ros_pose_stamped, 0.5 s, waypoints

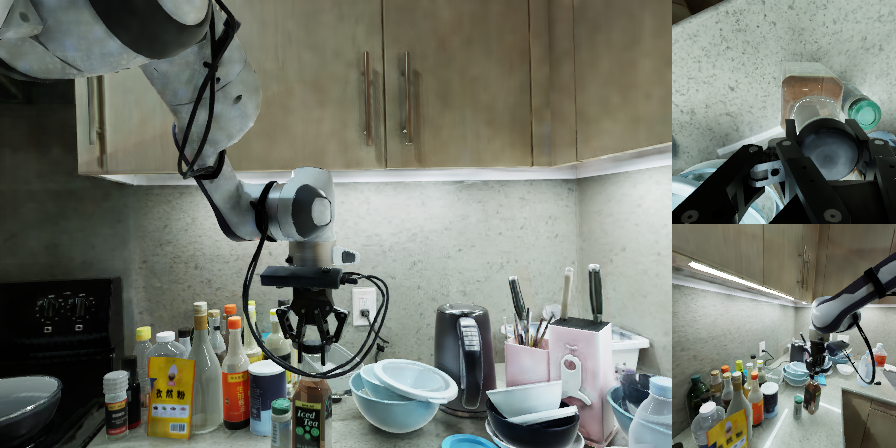R 671 17 217, -1 2 -100, -14 99 2, 40. Camera 1 -313 469, 92 38 -1, 38 -92 -2
pose: {position: {x: 0.6708, y: 0.0174, z: 0.2174}, orientation: {x: 0.068, y: -0.998, z: -0.010, w: 0.002}}
gripper: {position: 0.0401}

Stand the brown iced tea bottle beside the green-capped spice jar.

pose: {position: {x: 0.6730, y: 0.0211, z: 0.1978}, orientation: {x: 0.069, y: -0.998, z: 0.000, w: -0.001}}
gripper: {position: 0.0000}
